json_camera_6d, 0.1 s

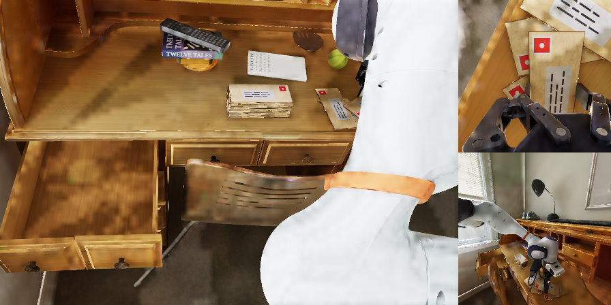R 397 -141 1100, -14 64 75, -62 -65 44, 69. Camera 713, 11 -64 -76
{"arm": {"position": [0.397, -0.141, 1.100], "rotation": [-0.771, 0.407, -0.490, -0.621, -0.650, 0.438], "gripper": 0.069}}

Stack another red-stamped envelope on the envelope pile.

{"arm": {"position": [0.398, -0.147, 1.093], "rotation": [-0.771, 0.407, -0.490, -0.621, -0.650, 0.438], "gripper": 0.040}}
